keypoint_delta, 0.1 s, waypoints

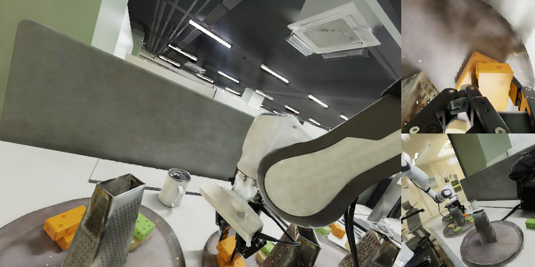R 193 301 345, 13 99 9, -62 1 79, 41. Camera 346, 6 16 99, 93 -36 0

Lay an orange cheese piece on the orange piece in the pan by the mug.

R509504491473500533524498470
